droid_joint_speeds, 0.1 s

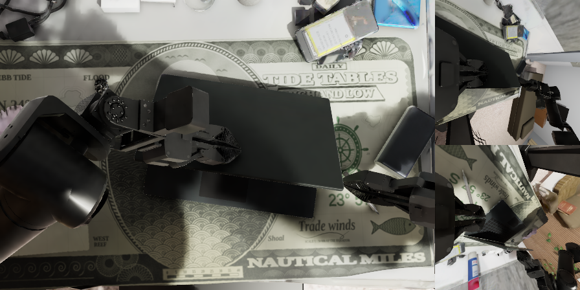R joints 16 -54 1 -83 22 -63 38, 288 -254 76, 21 79 -57, 67 31 67, 1. L joints -29 32 -41 -122 10 62 -62, 344 -36 167, -11 -74 -67, -99 -1 17, 0. Camera 302 1 848, 7 -1 -100, 0 -100 1

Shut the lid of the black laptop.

[-0.57, 0.09, 0.09, 0.61, 0.49, -0.68, -0.27, 0.84, 0.33, 0.09, -0.03, -0.08, -0.06, -0.18, 0.17, 1.00]
